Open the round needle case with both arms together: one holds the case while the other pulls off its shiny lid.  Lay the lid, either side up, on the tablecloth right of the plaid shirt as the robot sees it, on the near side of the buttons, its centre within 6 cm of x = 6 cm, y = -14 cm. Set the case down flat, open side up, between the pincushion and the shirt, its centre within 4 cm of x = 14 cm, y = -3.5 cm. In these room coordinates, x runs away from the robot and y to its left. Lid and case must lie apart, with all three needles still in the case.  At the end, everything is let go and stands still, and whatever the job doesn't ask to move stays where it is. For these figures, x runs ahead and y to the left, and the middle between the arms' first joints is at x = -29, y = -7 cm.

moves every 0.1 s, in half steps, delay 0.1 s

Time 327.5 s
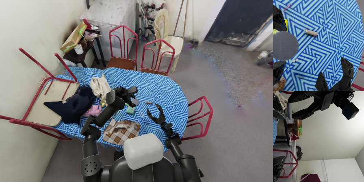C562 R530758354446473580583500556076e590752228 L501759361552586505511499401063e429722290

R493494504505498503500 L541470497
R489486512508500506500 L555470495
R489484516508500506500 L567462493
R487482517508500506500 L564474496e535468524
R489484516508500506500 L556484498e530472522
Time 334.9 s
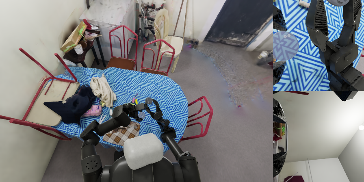C562 R525748361449456574583500556061e586753243 L514776334551586505509501400063e425732280

L516568465
L517568467498502501490
L517570467
L517570469e513536458
L515566470
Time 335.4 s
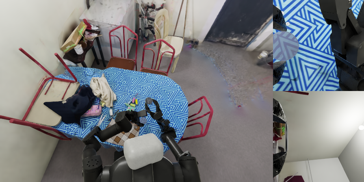C562 R525748361449456574583500556061e586753243 L518792327551586505508501400063e427740272

L518562473
L514554485
L514548485
L508528491
L506524494
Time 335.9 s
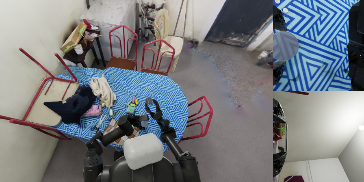C562 R525748361449456574583500556061e586753243 L521805323551586504508500400063e430745266

L508524498
L507526496
L507520496
L505516496
L503510497
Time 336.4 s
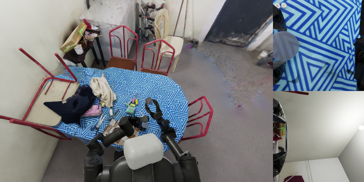C562 R525748361449456574583500556061e586753243 L523810322551586504508500400063e432746264

L501510497
L502512499
L502516499
L504514499
L503508497499502498514
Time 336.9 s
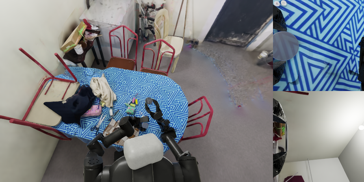C562 R525748361449456574583500556061e586753243 L523812322551586504508500400063e432747264

L501504497499502498514
L497504499500500500511
L497504499498498501505
hold
hold
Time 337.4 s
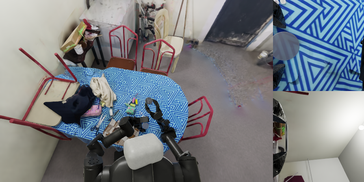C562 R525748361449456574583500556061e586753243 L523813322551586504508500400075e432746264

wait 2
L496476501
L492450502501500497500
L487416517504500492500
L479402526504500492500
L476396542504498492500
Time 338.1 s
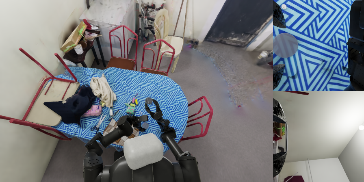C562 R525748361449456574583500556061e586753243 L521802322554584503508499400075e429745265

L478396547504498492500
L475398552504498492500
L475400552504498492500
L473398553504498492500
L474398550502498493500
